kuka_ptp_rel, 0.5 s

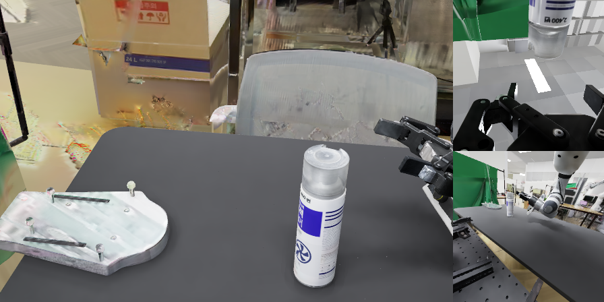R joints -38 64 31 -94 53 74 -143, 516 151 224, -30 89 35, -95 -32 -1, 84. Camera -153 218 617, 82 18 -54, 22 -98 0

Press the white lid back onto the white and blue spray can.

PTP_REL {A1 0.05, A2 -0.05, A3 -0.06, A4 -0.08, A5 0.08, A6 0.00, A7 -0.06}
GRIP(84.1)
